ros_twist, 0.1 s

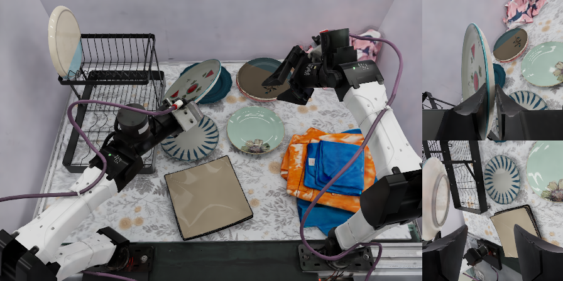R 370 -132 307, 54 56 -63, -15 -67 -73, 59. L 308 81 325, 70 -71 -7, -62 -55 -57, 9. Camera -185 18 964, 52 2 -86, 0 -100 -2

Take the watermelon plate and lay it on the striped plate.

right_twist: {linear: {x: -0.053, y: 0.074, z: 0.062}, angular: {x: -0.01, y: 0.00, z: 0.15}}
right_gripper: {position: 0.060}
left_twist: {linear: {x: -0.051, y: -0.076, z: -0.096}, angular: {x: 0.38, y: -0.29, z: -0.23}}
left_gripper: {position: 0.000}
